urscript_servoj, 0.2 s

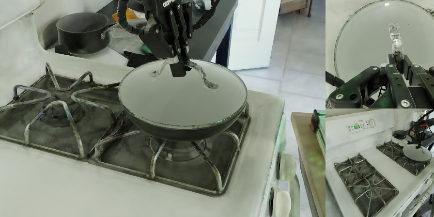R joints 2 -11 -11 -140 2 113 9, 371 -52 128, -30 9 -95, 34 94 -1, 17. Camera 339 510 434, 9 -82 -57, -99 -11 0
servoj([0.0280, -0.1975, -0.1985, -2.4513, 0.0263, 1.9739, 0.1631])
rq_move(207)

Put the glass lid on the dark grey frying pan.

rq_move(133)
